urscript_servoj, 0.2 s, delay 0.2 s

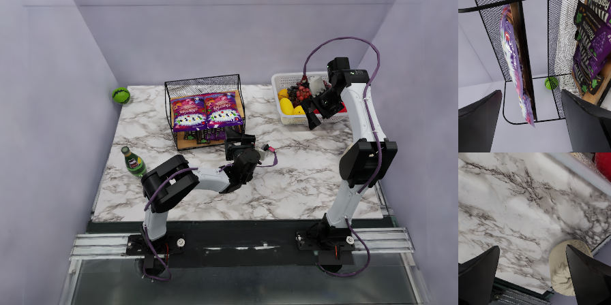R joints 0 110 115 -77 -9 -34, 395 -302 201, 29 16 -94, 56 -82 3, 79. L joints -60 109 55 41 -63 80, 359 36 162, 99 8 -12, -12 4 -99, 71. Camera -180 47 954, 51 -1 -86, -2 -100 0
servoj([0.0073, 1.9114, 2.0014, -1.3497, -0.1570, -0.6004]) # right
rq_move(20) # right
servoj([-1.0471, 1.9047, 0.9580, 0.7071, -1.0967, 1.4002]) # left
rq_move(43) # left

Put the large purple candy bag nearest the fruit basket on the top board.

rq_move(16) # right
servoj([-1.1362, 1.8103, 0.9285, 0.6404, -1.2157, 1.3492]) # left
rq_move(4) # left
